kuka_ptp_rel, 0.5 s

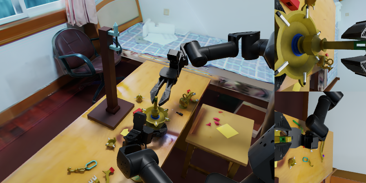R joints -60 -56 71 -98 -54 8 54, 449 -23 180, -8 91 -42, 100 8 -1, 28. L joints -24 22 -31 -78 12 7 -62, 454 -41 33, 8 -94 -35, -100 -9 2, 91. Camera 149 592 760, 43 -66 -61, -84 -55 0

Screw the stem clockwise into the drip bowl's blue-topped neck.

R: PTP_REL {A1 -2.14, A2 5.45, A3 0.78, A4 9.24, A5 2.50, A6 -4.46, A7 11.19}
R: GRIP(7.2)
L: GRIP(50.2)
